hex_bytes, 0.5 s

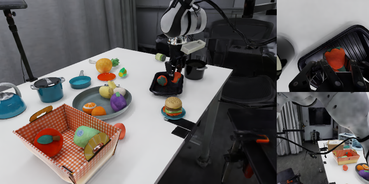R 171 398 845, 2 100 -2, -72 0 -69, 47. Camera 458, -1 49 87, 100 3 0

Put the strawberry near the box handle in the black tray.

7DC7978C07E88077F2E98
